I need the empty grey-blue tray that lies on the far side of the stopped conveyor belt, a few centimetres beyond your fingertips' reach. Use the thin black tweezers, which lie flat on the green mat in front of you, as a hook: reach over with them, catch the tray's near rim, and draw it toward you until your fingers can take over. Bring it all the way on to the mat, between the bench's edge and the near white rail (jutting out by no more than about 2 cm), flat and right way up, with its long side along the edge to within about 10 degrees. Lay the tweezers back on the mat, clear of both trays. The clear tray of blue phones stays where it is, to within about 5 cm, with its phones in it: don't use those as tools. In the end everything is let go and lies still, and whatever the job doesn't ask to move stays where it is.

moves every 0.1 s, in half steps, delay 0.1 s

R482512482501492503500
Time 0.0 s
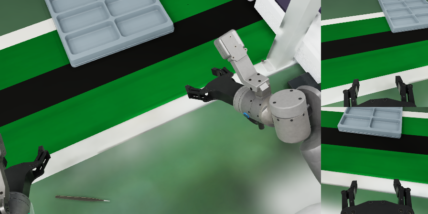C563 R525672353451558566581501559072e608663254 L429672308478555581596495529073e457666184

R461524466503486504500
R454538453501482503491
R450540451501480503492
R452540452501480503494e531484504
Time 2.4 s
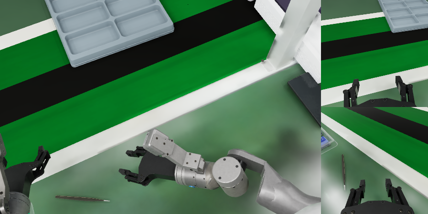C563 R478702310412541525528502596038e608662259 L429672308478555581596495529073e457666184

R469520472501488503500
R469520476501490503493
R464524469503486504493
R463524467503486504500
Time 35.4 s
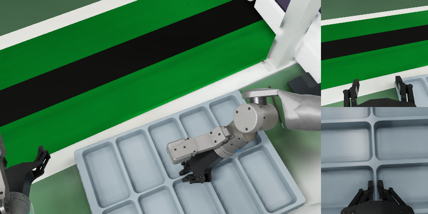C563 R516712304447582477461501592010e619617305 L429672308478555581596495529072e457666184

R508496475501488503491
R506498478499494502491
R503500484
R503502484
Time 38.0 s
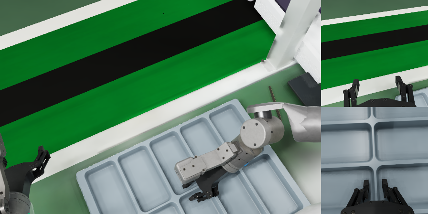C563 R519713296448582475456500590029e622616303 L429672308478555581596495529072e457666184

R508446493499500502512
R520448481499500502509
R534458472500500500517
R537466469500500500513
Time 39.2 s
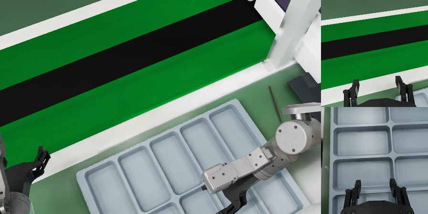C563 R531698287448582475456500590058e635605294 L429672308478555581596495529072e457666184

R510492489
R510494489
R506498492
R503500495
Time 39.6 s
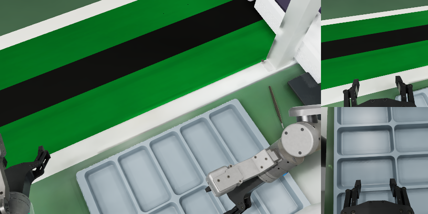C563 R533697286448582475457499590058e637604292 L429672308478555581596495529072e457666184

R502500496
R502500496
R502500496
R502500496
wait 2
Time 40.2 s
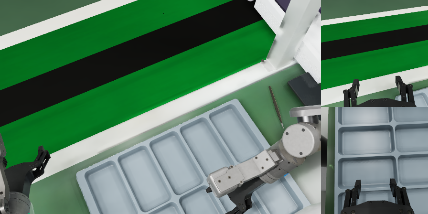C563 R533697286448582475456500590058e637604292 L429672308478555581596495529072e457666184

hold
hold
hold
hold
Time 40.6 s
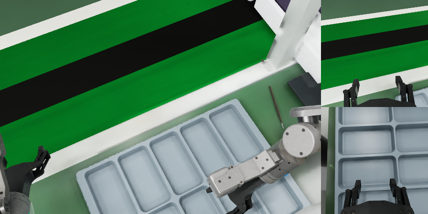C563 R533697286448582475456500590058e637604292 L429672308478555581596495529072e457666184

hold
hold
hold
hold
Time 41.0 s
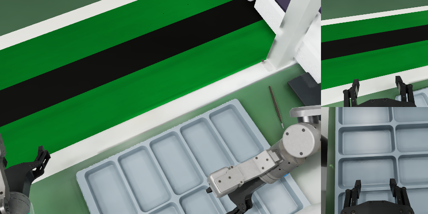C563 R533697286448582475456500590058e637604292 L429672308478555581596495529072e457666184

hold
hold
hold
hold
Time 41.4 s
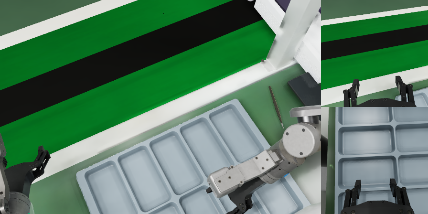C563 R533697286448582475456500590058e637604292 L429672308478555581596495529072e457666184

done
